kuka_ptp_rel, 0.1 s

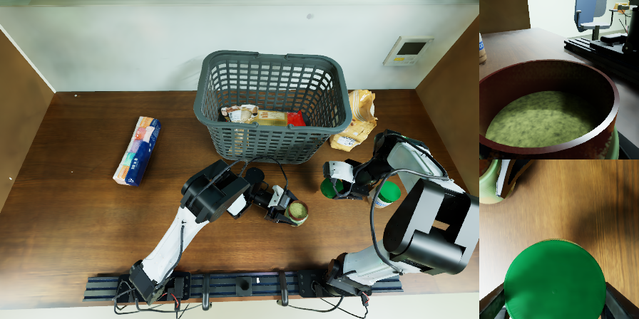R joints -23 96 63 -65 -23 -108, 268 -295 89, 6 40 -92, 100 -9 2, 66. L joints -46 143 59 72 73 13, 196 -178 38, -47 -88 -5, -88 47 2, 63. Camera -18 27 802, 48 -2 -88, -2 -100 2

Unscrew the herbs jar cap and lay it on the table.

R: PTP_REL {A1 -0.71, A2 0.87, A3 -1.11, A4 2.75, A5 -0.14, A6 1.88}
R: GRIP(49.6)
L: GRIP(44.7)
